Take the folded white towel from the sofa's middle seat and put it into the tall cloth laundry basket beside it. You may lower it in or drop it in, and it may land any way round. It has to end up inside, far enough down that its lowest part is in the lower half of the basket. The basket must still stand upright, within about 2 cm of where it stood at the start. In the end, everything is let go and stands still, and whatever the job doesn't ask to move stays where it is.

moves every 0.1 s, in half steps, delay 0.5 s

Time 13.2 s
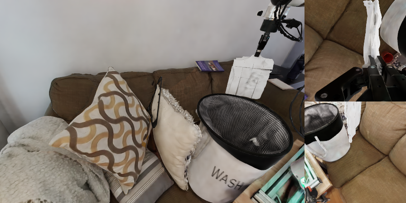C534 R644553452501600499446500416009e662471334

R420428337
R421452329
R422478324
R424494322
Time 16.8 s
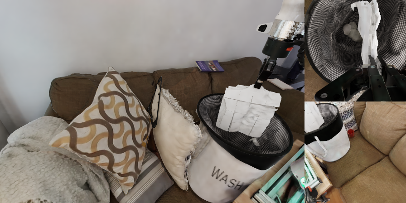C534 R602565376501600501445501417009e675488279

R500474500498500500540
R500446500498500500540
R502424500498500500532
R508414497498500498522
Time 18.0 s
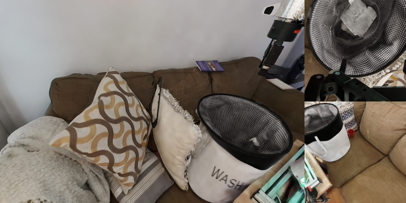C534 R599552376497600501445499416088e675487280

R510492500
R504496499
hold
hold
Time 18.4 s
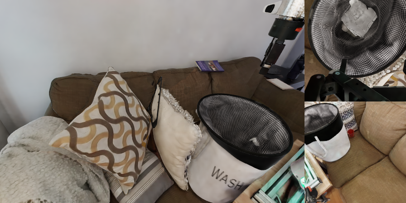C534 R601551376499600501445500417088e675487280

hold
hold
hold
hold
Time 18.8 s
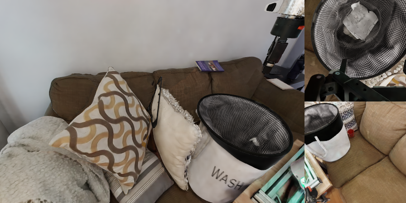C534 R602550376500600500445501417088e675487280

hold
hold
hold
hold
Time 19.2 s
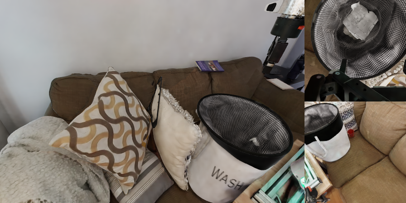C534 R602550376500600500445501417088e675487280

hold
hold
hold
hold
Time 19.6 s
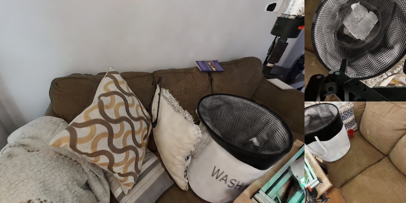C534 R602550376500600500445501417088e675487280

done
